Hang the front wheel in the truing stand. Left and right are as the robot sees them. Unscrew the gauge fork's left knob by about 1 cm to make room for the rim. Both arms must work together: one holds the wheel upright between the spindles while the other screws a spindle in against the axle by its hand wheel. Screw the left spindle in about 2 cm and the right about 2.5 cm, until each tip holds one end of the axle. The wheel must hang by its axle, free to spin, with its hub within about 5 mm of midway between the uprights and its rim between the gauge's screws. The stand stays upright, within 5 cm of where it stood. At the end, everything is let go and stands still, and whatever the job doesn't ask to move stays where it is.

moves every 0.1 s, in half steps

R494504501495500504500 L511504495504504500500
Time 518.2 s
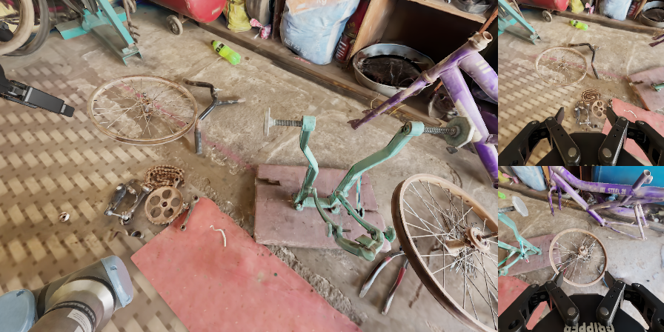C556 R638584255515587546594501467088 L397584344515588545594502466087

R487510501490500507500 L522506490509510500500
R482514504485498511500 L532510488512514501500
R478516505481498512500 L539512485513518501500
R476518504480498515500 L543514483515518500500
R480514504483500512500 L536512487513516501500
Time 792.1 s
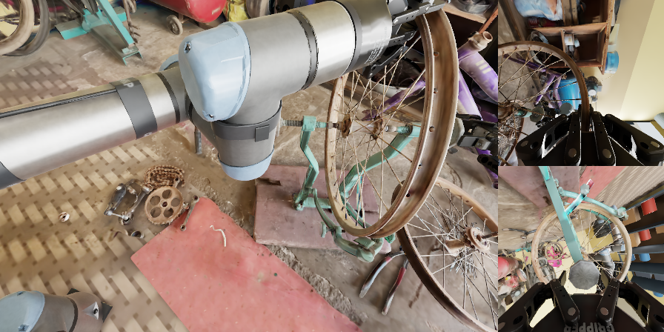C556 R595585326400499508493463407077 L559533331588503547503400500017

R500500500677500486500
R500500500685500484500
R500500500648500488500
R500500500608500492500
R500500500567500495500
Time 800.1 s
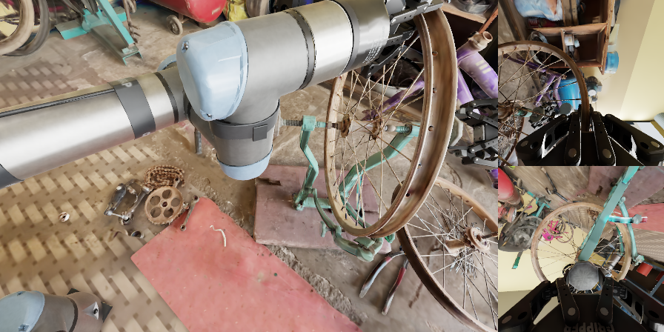C556 R595586326400500508493547412062 L558533331588503547503400500017

R500498500376500511460
R500498500338500514460
R500498500319500516460
R500498500310500515490
R500498500354500511514
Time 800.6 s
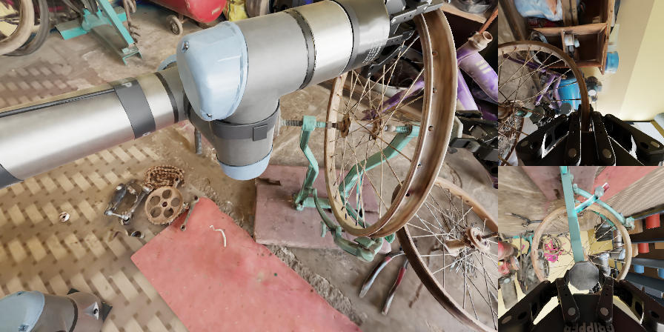C556 R595586326400499508493475404063 L558533331588503547503400500017

R500498500397500508514
R500498500483500501514
R500498500559500496514
R500498500620500491509
R500498500658500488500
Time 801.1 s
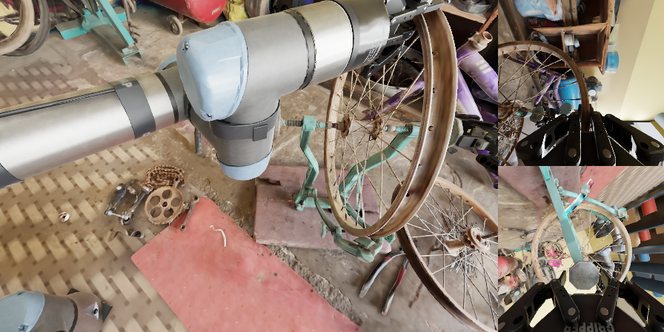C556 R595585326400499508493472404076 L558533331588503547503400500017

R500498500677500486500
R501500502685502484500
R500500500641502488460
R500500500597502492460
R500500500511500500460
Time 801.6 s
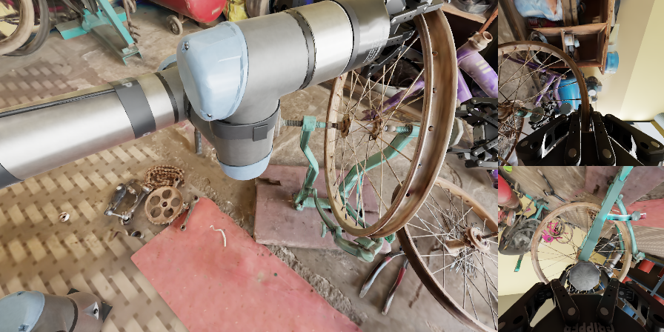C556 R595586326400500508493547412070 L558533331588503547503400500017

R500498500433500505490
R500498500373500510460
R500498500337500512460
R500498500321500515460
R500498500310500515490
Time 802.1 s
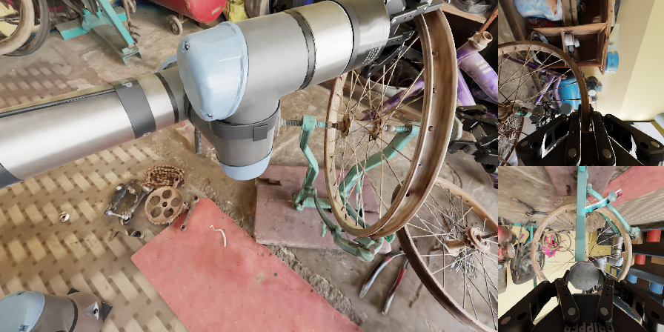C556 R595586326400500508492493401064 L558533331588503547503400500017

R500498500351500513514
R500498500393500510512
R500498500479500503512
R500498500557500495512
R500500500620500489508
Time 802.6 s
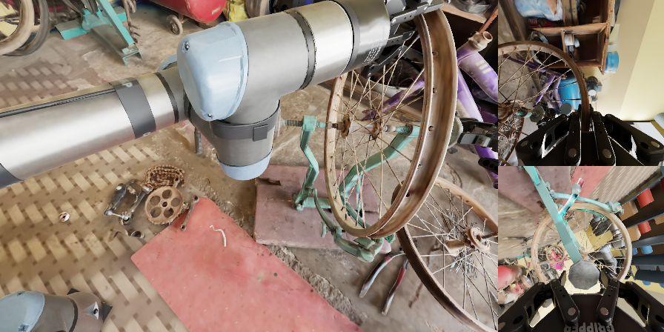C556 R595585326400499508493458409076 L558533331588503547503400500017

R500500500657500486500
R500500500677500486500
R499498498685500484500
R500498500644500489500
R500498500603500492500
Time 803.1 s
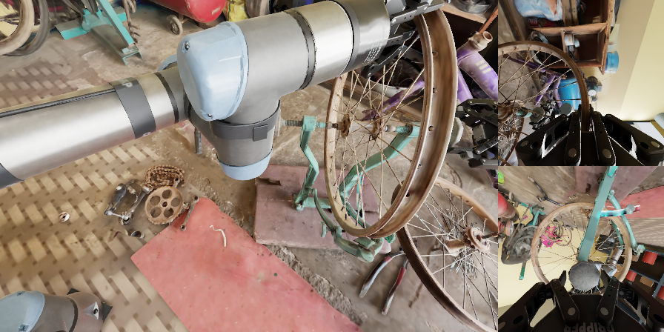C556 R595586326400500508493538408076 L558533331588503547503400500017

R500498500564500496500
R500500500534500498500
R500500500511500500460
R500500500500500500460 L497500499
R500502500447500504460
